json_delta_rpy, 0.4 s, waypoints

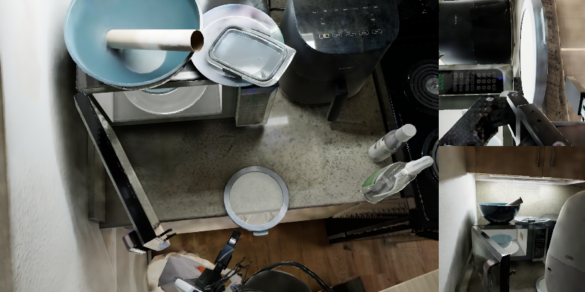R 404 178 11, 66 -75 -5, -3 4 -100, 48. Camera 342 252 1126, 27 -10 -96, -34 -94 0

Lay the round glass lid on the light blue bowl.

{"arm": {"position": {"x": 24.2, "y": -27.8, "z": 0.9}, "rotation": {"roll": 0.1, "pitch": 0.3, "yaw": 0.1}}}
